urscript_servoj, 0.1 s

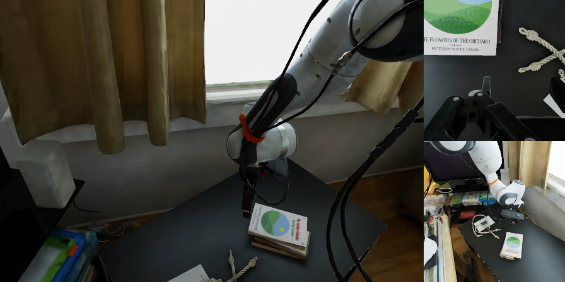R joints 3 56 6 -106 2 148 -51, 514 97 154, -25 7 -97, -79 57 25, 68. Camera 24 450 862, 73 -32 -60, -35 -93 6
servoj([0.0463, 0.9696, 0.1042, -1.8587, 0.0434, 2.5902, -0.8919])
rq_move(56)

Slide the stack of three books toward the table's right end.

servoj([0.0730, 1.0682, 0.0819, -1.8149, 0.0195, 2.7671, -0.8812])
rq_move(53)
